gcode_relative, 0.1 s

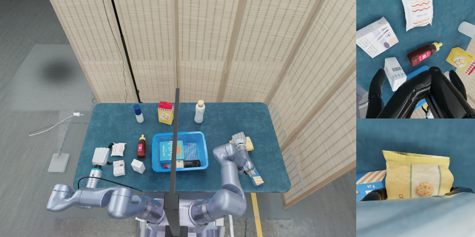R 469 -401 67, 2 -13 -99, 98 20 0, 78, tips -16 82 131, -25 145 142, -29 79 91, -40 82 72, -55 80 61. L 325 407 180, 43 -43 -79, 87 -4 50, 102, tips 21 69 138, 32 158 137, 32 78 86, 43 81 68, 57 78 58. Camera -175 -21 1325, 56 3 -83, 3 -100 -1

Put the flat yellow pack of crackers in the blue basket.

T1 G91 G1 X2.0 Y7.8 Z5.7 A0.2 B-0.3 C2.5 S30.8
